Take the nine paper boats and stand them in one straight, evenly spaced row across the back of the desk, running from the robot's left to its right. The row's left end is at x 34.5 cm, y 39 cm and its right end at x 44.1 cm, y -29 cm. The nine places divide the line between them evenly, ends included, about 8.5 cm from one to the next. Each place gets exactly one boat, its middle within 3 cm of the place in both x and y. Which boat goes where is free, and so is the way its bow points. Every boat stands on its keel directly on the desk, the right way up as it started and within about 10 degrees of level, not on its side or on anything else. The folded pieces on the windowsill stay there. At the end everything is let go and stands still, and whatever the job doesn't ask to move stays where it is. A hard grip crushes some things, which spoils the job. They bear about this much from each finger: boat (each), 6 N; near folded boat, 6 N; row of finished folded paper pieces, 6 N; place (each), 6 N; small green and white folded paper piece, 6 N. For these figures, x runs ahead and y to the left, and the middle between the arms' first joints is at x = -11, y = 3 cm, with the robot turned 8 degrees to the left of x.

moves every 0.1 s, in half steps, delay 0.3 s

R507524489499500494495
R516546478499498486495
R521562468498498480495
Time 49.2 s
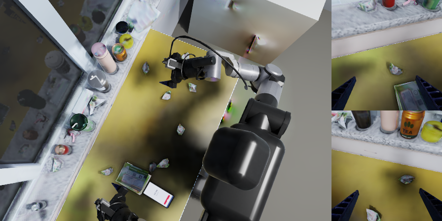C580 R495802353420559509511500599103e612772336 L432804210438560550562499578104e530787155

R521564468498498478495
R515550473498498482495
R515550475498498480495
R519558472498498476495
R515546475498498482495
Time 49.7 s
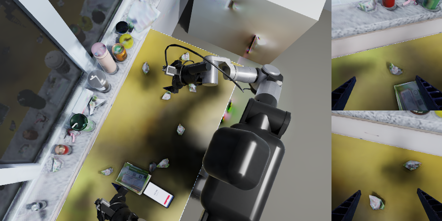C580 R500815347430571507510500599095e610773336 L432804210438560550562499578104e530787155

R515548475498498482495
R517552476498498480495
R517550474498496482495
R507526487499498490495
R507522489499500492495
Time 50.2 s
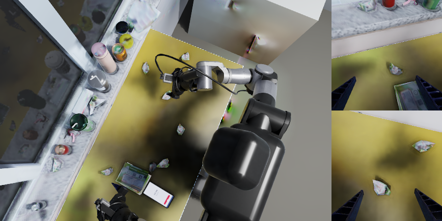C580 R505829340446584505508500600085e605775336 L432804210438560550562499578104e530787155

R507524489499500492495
R509528487499500492495
R505522490501500494495
R505518490499498494495
R503512492498498496495
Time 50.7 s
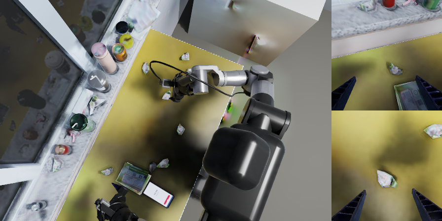C580 R507836337452588504508500600077e602776336 L432804210438560550562499578104e530787155

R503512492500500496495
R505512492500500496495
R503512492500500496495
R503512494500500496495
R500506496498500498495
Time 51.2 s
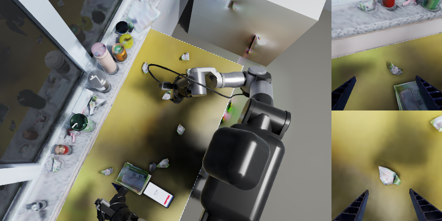C580 R508839335456590503507500600068e601777335 L432804210438560550562499578104e530787155

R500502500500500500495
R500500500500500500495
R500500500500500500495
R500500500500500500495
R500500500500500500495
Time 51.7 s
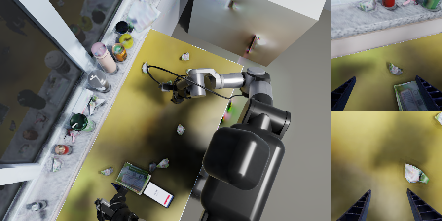C580 R508840335457590503507500600060e600778335 L432804210438560550562499578104e530787155

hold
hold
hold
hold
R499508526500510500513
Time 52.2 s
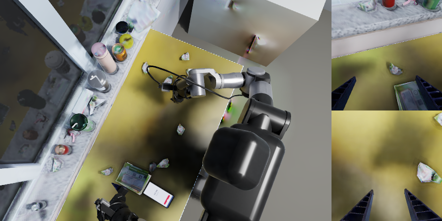C580 R508840335457590503507500600054e600778335 L432804210438560550562499578104e530787155

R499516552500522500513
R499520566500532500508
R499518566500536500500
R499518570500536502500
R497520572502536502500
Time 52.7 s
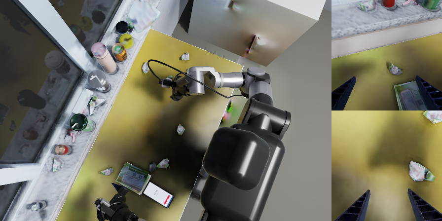C580 R509843345458590510524500597066e599779334 L432804210438560550562499578104e530787155

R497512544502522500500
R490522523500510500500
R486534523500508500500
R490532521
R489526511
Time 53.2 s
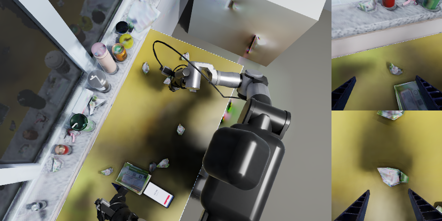C580 R507849357461590519544500590067e596781332 L432804210438560550562499578104e530787155

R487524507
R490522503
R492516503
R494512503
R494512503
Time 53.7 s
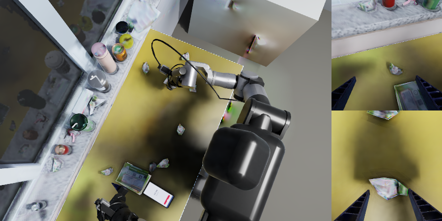C580 R505855359461590520546500589067e592782331 L432804210438560550562499578104e530787155

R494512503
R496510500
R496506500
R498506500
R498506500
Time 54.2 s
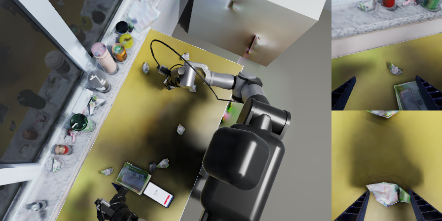C580 R504858360461590520546500589067e591782331 L432804210438560550562499578104e530787155

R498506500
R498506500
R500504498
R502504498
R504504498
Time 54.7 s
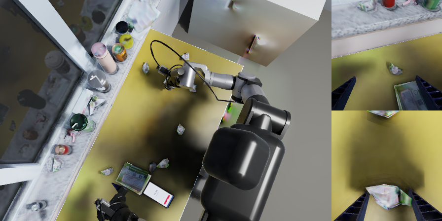C580 R503858360461590520546500589067e590783330 L432804210438560550562499578104e530787155

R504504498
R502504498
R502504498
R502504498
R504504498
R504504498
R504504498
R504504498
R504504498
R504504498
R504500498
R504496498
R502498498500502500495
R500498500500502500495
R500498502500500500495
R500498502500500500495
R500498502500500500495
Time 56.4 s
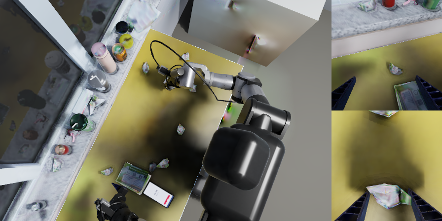C580 R504858360461590520546500589063e590783330 L432804210438560550562499578104e530787155

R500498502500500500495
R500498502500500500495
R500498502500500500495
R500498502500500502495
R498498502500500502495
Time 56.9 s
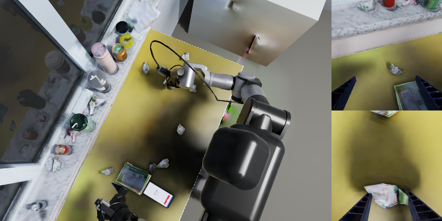C580 R504858360462590520546500589054e590783330 L432804210438560550562499578104e530787155

R500498500500500500495
R500498500500500500495
R498498500500500500495
R498498502500500500495
R498498500500500500495
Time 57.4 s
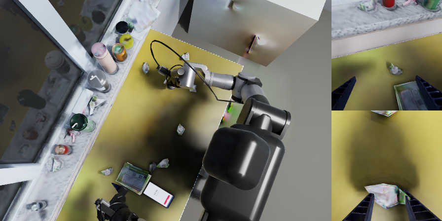C580 R504858360462590520546500589049e590783330 L432804210438560550562499578104e530787155

R500494500500500500509
R500488500
R500470500
R500454500
R500446502
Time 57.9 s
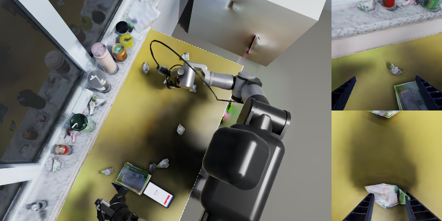C580 R504856360462590520546500589049e591782332 L432804210438560550562499578104e530787155

R500446500
R498468500
R496490500
hold
hold
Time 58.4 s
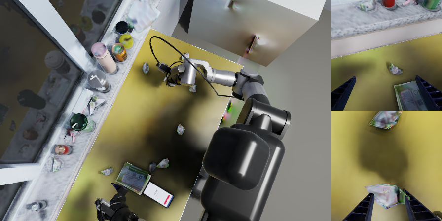C580 R504846360462590520546500589049e590780333 L432804210438560550562499578104e530787155

R476500483
R451500469
R436500459
R438502459
R444502462
R443500464
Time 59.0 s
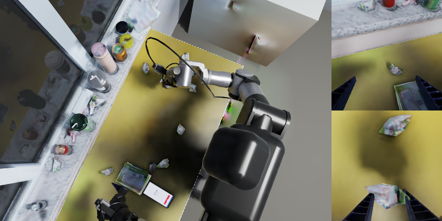C580 R496846355462590520546500589049e584781332 L432804210438560550562499578104e530787155

R441500464500498500500
R440500462
R441514464
R441526464
R457526469
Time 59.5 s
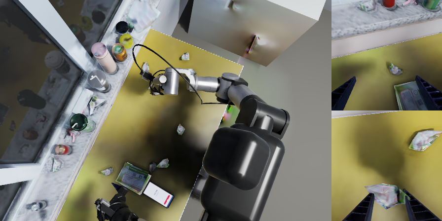C580 R481846346461590519545501589049e570782328 L432804210438560550562499578104e530787155

R476536483
R485550492
R497548494
R500532496
R500516500502498500518
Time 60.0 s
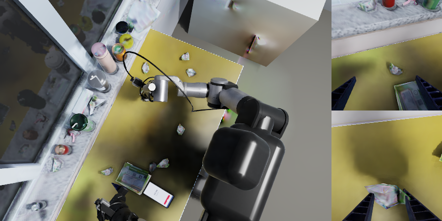C580 R471854340461590519546501589049e560781322 L432804210438560550562499578104e530787155

R500506498502498500518
R500502498500498500511
hold
hold
hold
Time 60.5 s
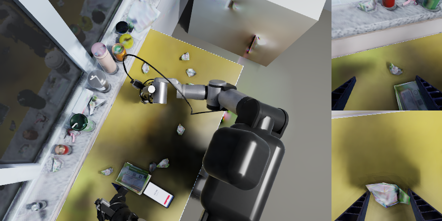C580 R471858340461590519545500589066e559782321 L432804210438560550562499578104e530787155

hold
R511480495
R519458490
R525434489
R530424485
R515452489
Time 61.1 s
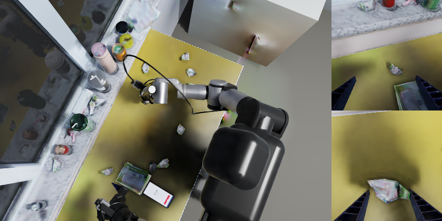C580 R473854339461590519544500590067e561782322 L432804210438560550562499578104e530787155

R502484496
hold
hold
hold
hold
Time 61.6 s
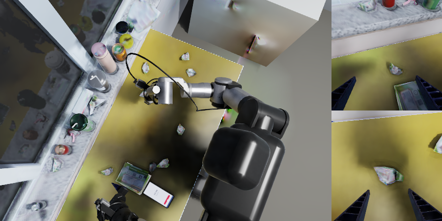C580 R478844337461590519544500590066e568783325 L432804210438560550562499578104e530787155

R530498505500498498495
R559498510500494498495
R551500509500494498495
R549498509500494498495
R559496508498492498495
R573498514498492498495
R543498508500494500495
R543498508500494498495
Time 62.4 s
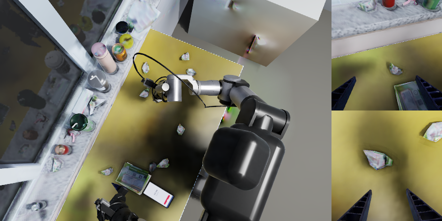C580 R493844339462591516539500592057e580783328 L432804210438560550562499578104e530787155

R557496508500490498495
R573498514500490496500
R546498507500494498500
R543498508500494500500
R557496510498490500500
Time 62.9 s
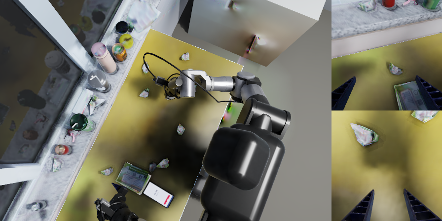C580 R507844342463592513532500595050e594781331 L432804210438560550562499578104e530787155

R573498516498490496500
R543498508500494498500
R545498509500494498500
R559496510500490498500
R569498513500492498500
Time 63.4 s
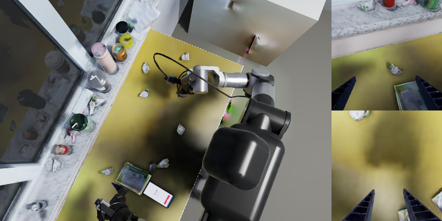C580 R519843344464593510526500597050e607777333 L432804210438560550562499578104e530787155

R544500506
R535500508500496498500
R534498505
R535498508500496498500
R528498505
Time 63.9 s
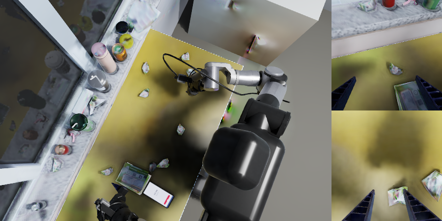C580 R533843346465593507519500598050e619771333 L432804210438560550562499578104e530787155

R521498506
R518500504500498500500
R514500503
R512498503
R512498501500498500500
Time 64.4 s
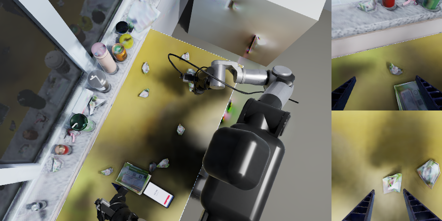C580 R539843347465594506517500598050e624768332 L432804210438560550562499578104e530787155

R512500501
R510500503
R504498502
hold
hold
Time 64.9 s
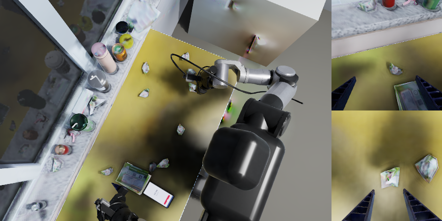C580 R542843348466594506517500599050e626766332 L432804210438560550562499578104e530787155

hold
R494522501500494500500
R488546503500492500500
R486556501
R484554500500498500500
R484544500
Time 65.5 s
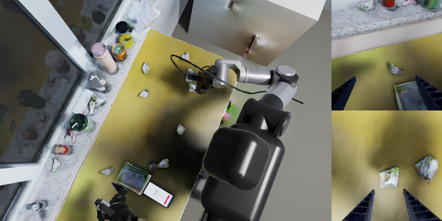C580 R541848348465594505513500599050e625768332 L432804210438560550562499578104e530787155

R486536501
R488526501
R490518499
R494510499500498500495
R496504500500498500495
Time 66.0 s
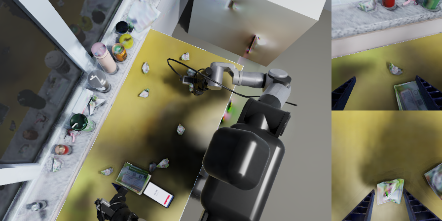C580 R538857349465594505513500599050e621772330 L432804210438560550562499578104e530787155

R498502498500500500495
R496500498500500500495
R496500498500500500495
R496500498500500500495
R498500498500500500495
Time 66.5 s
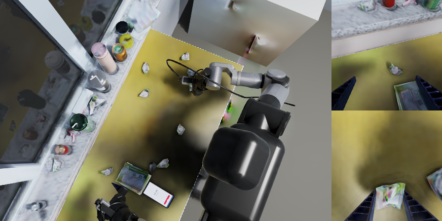C580 R538858349465594504512500599043e620773330 L432804210438560550562499578104e530787155

R500500500500500500495
R500500500500500500495
R500500500500500500495
R500500500500500500495
R500500500500500500495
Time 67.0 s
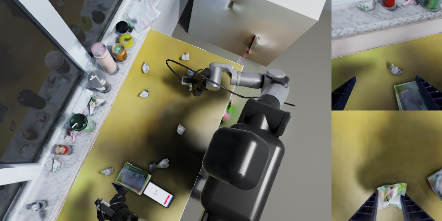C580 R538858349465594504512500599036e620773330 L432804210438560550562499578104e530787155

R500494500500500500509
R500488500
R500468502
R502452502
R502446502
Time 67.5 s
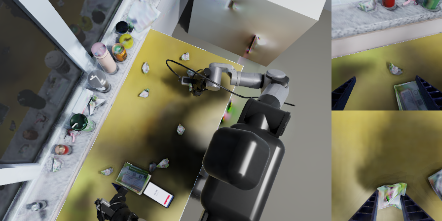C580 R537857348465594504512500599036e620772331 L432804210438560550562499578104e530787155

R502446502
R502468502
R502490502
R504500500
hold
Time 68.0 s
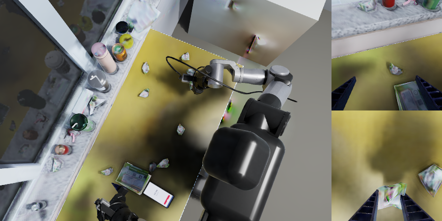C580 R537846348465594504512500599036e621769333 L432804210438560550562499578104e530787155

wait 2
R475500491
R446500480
R450498481
R452500481
R442502478
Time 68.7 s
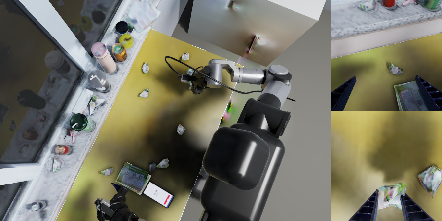C580 R531846346465594505513500599036e616771334 L432804210438560550562499578104e530787155

R427498470
R452500481
R454500481
R442502478
R426498472
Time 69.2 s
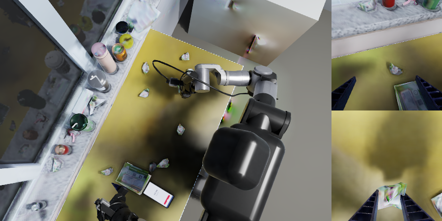C580 R518846341466594504512500599036e603777335 L432804210438560550562499578104e530787155

R451500483
R453500483
R442502478
R427498470
R454500481
